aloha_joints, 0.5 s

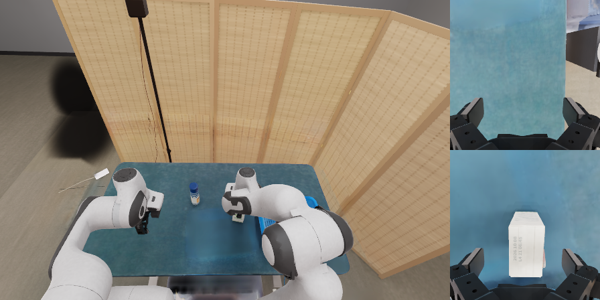R joints 7 6 9 -140 -1 146 -109, 467 -114 120, -1 0 -100, 99 -15 -1, 85. L joints 3 -47 5 -159 4 111 50, 297 292 298, 0 0 -100, -100 0 0, 85. Camera -85 -13 1155, 69 0 -72, 3 -100 3
[0.054, -0.822, 0.083, -2.768, 0.063, 1.943, 0.875, 1.00, 0.125, 0.109, 0.156, -2.439, -0.022, 2.544, -1.906, 1.00]

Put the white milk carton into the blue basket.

[0.054, -0.822, 0.083, -2.768, 0.063, 1.943, 0.875, 1.00, 0.133, 0.119, 0.148, -2.425, -0.031, 2.540, -1.884, 1.00]
